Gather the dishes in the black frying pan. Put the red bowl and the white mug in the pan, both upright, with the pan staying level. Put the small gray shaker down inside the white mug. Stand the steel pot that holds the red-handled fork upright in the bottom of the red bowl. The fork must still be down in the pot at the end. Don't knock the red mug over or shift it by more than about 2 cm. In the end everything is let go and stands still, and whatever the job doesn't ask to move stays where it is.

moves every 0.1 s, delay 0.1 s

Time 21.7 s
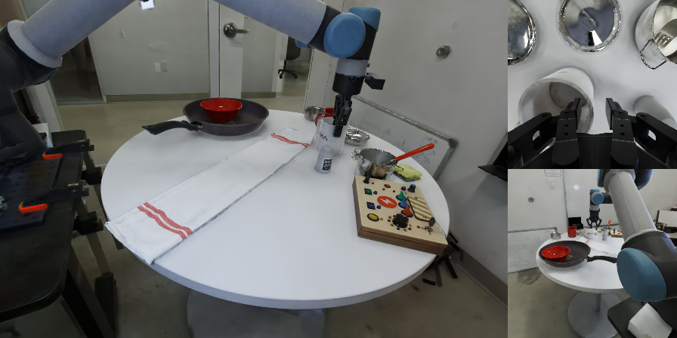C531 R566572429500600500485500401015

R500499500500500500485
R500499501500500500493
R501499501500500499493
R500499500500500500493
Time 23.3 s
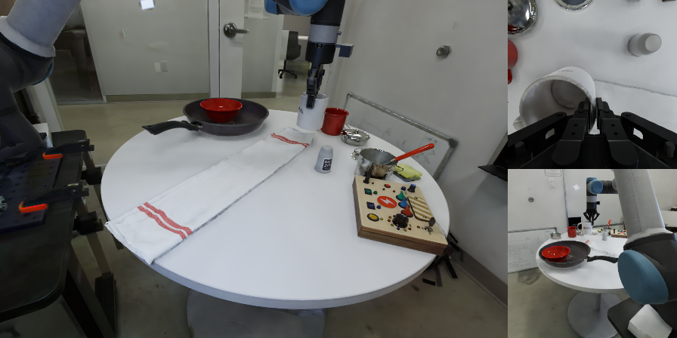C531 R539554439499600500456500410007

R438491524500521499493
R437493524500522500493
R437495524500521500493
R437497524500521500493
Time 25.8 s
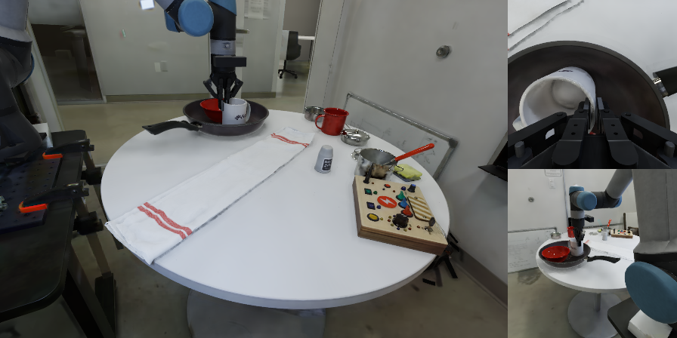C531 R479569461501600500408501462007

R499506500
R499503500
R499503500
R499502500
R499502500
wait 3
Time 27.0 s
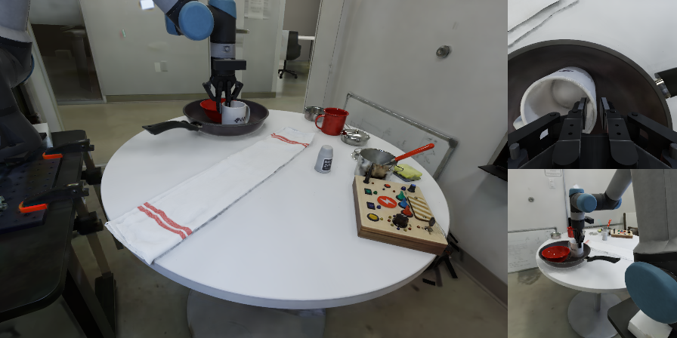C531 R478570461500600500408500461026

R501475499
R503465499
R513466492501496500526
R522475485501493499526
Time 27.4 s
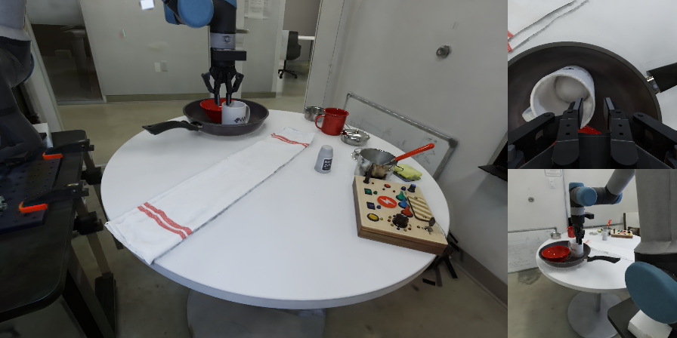C531 R479561461500600500408500461027

R536487472500487499525
R544492466500484499512
R552496460500482500500
R553496459500482500500
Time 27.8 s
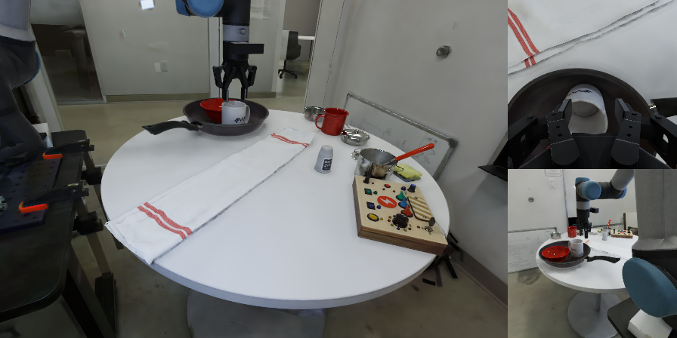C531 R495558448500600500418500442052

R553497459500481500500
R553497458500481500500
R553498458500481500500
R553498458500481500500
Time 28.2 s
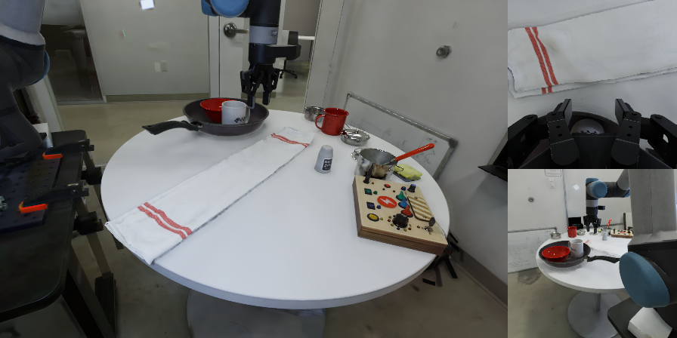C531 R512558435500600500432500427052

R552498458500481500500
R552498458500481500500
R552498458500482500500
R552498458500481500500
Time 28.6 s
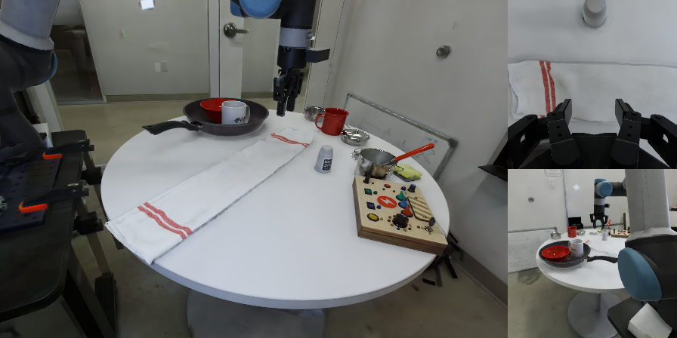C531 R530557421500600500451500413052

R545498463500484500500
R539498468500486500500
R526499479500491500500
R518499485500494500500
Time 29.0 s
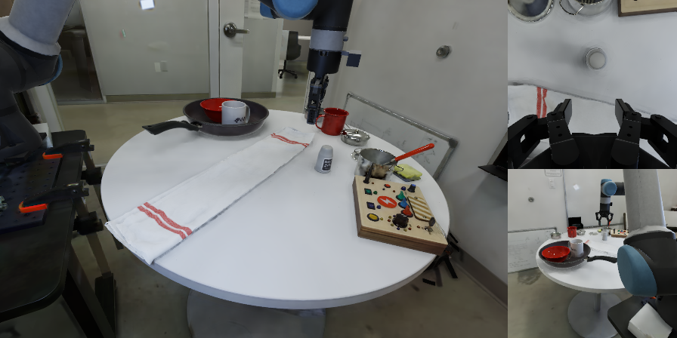C531 R545557410500600500469500405052

R508500492
R504499495
R501500498
R501499498
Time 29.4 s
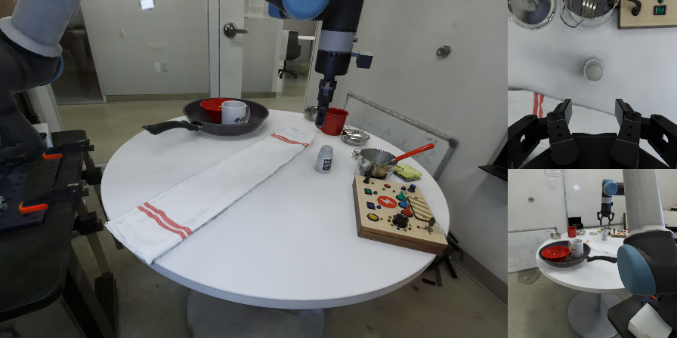C531 R546557409500600500470500405052

R501499498
R501499498
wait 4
R505505498
R509509496
R517522494
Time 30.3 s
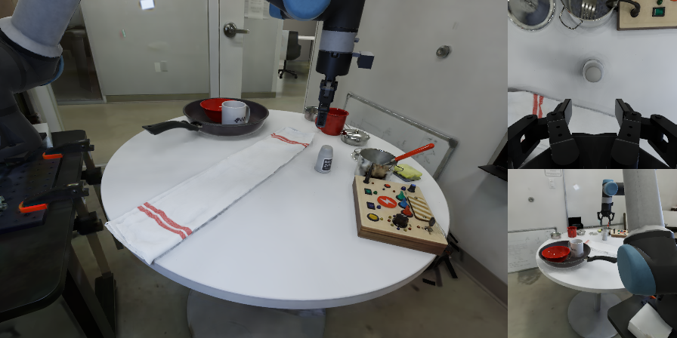C531 R548558408500600500470500405052

R521530492
R517537494
R509537496
R502528499
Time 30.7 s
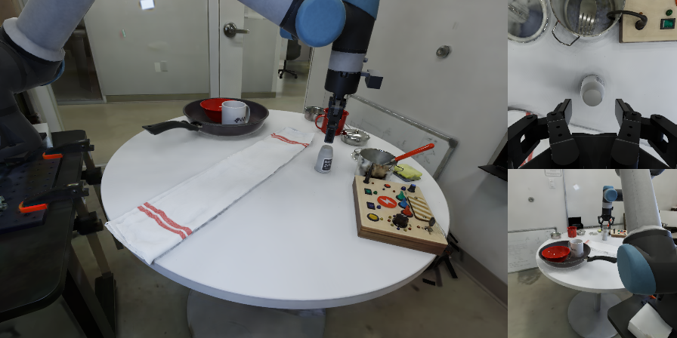C531 R554569406500600500470500405052

R501520500
R499509500
R499506500
R498502500
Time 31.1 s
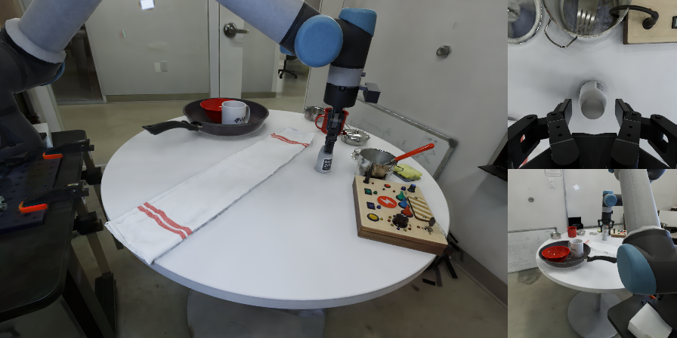C531 R554574405500600500470500405052

R499502500
hold
hold
R499501501500500500460
R499501501500500500460
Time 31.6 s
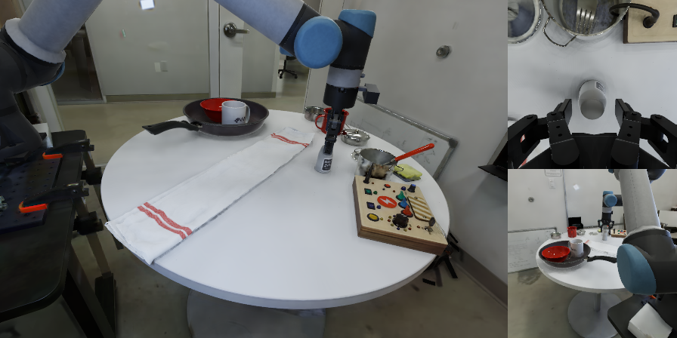C531 R554574405500600500470500405051

R500500500500500500460
R500500500500500500465
R500500500500500500472
R500500501500500500472
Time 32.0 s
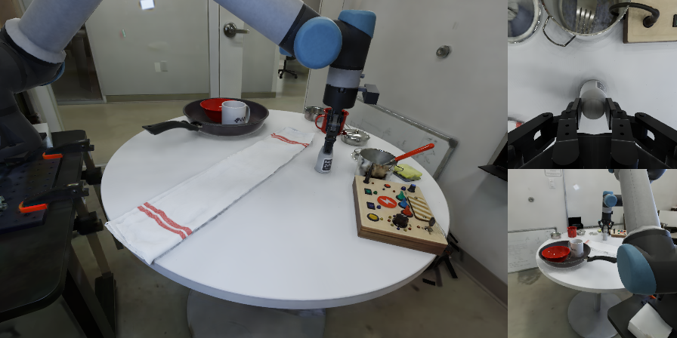C531 R554574405500600500470500405029

R500500501500500500472
R500494500
R500487500
R498471502
R497457504
R485452515
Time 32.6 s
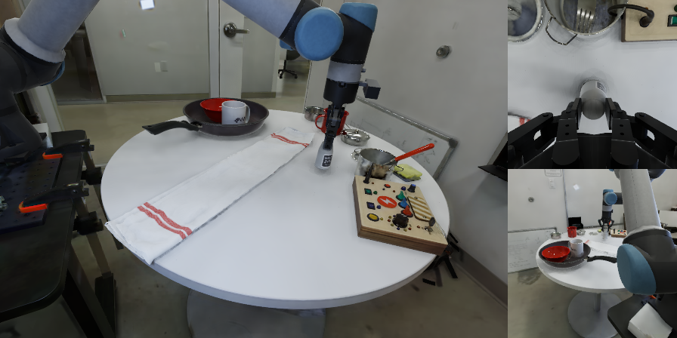C531 R553567406499600500470500405029

R474455526
R459461539
R453464544
R448470549
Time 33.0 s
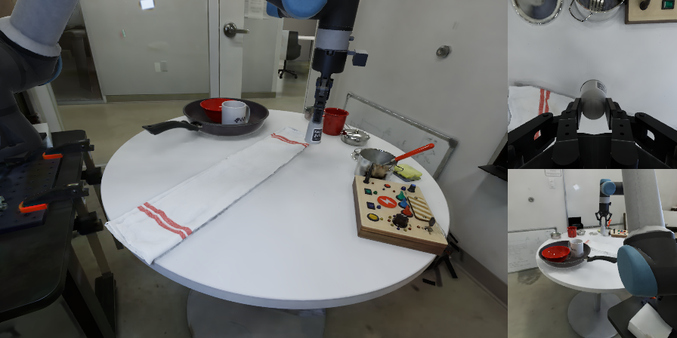C531 R540554417499600500470500405029

R447473549
R446479550
R445482550
R445489552
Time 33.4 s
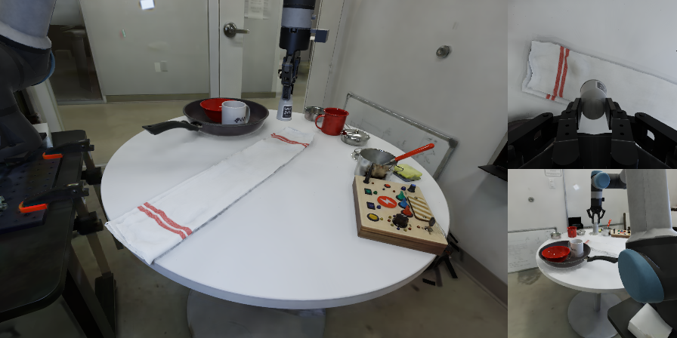C531 R521546435499600500470500405029

R444492552
R444496552
R444496551
R450497545
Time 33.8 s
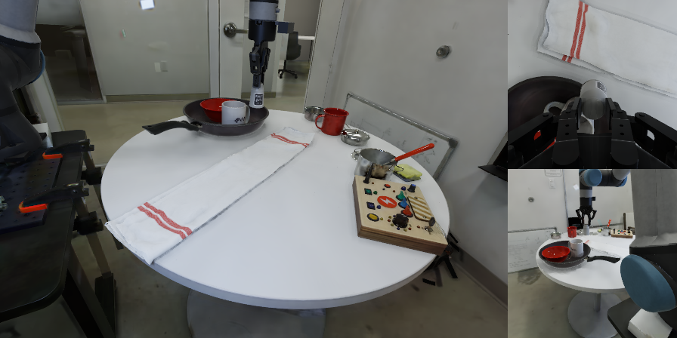C531 R499545455499600500470500405029

R456497539
R471498526
R480498519
R492498508
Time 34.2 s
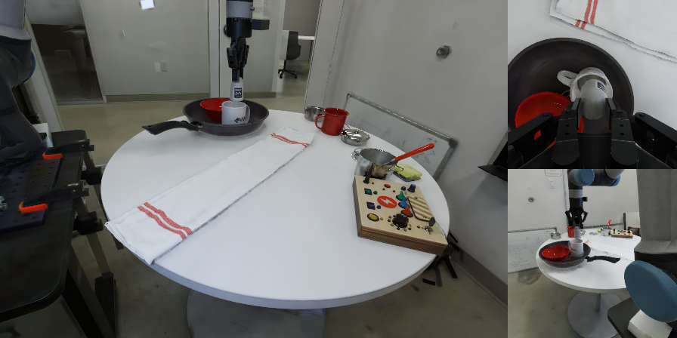C531 R489545464499600500470500405029

R496498504
R499498500
hold
hold
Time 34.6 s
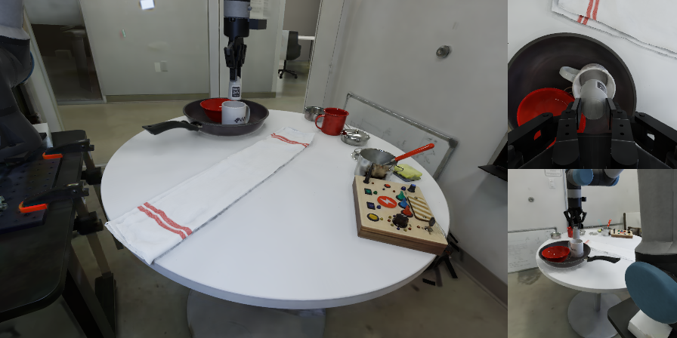C531 R488544465500600500470500405029

hold
hold
R499505499
R499511497
R499524497
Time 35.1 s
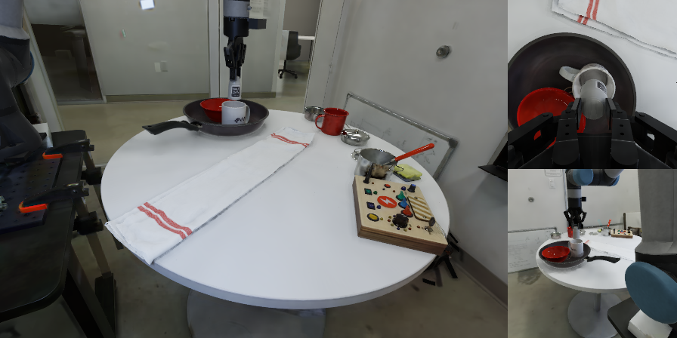C531 R488545464500600500470500405029

R500535498
R500543499
R500545499
R500537499
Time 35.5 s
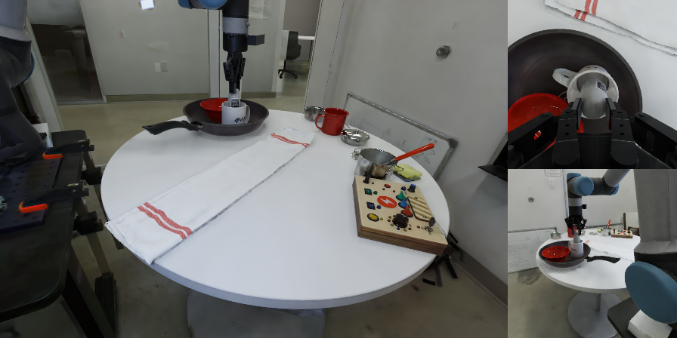C531 R488558464500600500470501405029

R500530499
R500519499
R499515499
R499509499
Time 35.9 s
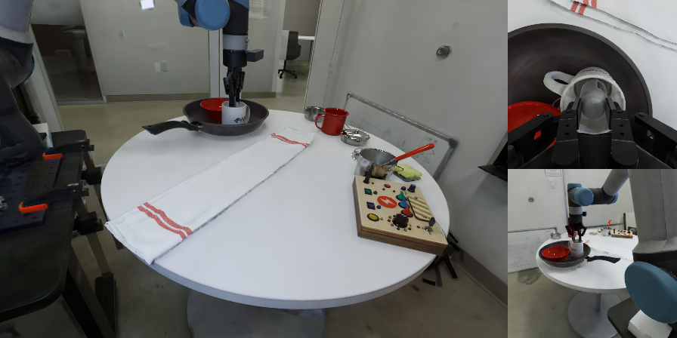C531 R488566464500600500470501405029

R499506499
R500504499
R500503499
R500503499
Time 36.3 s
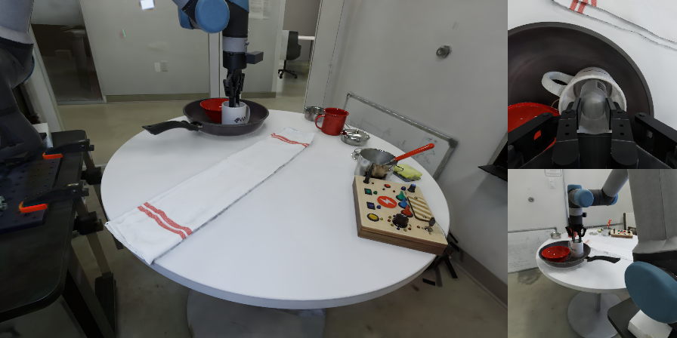C531 R488567464500600500470500405029

R500502499
R500502499500500500514
R500501499500500500507
R500501500500500500507
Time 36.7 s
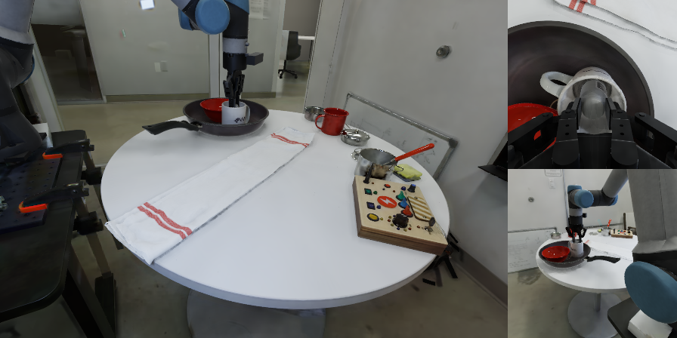C531 R488567464500600500470500405035

hold
hold
hold
hold
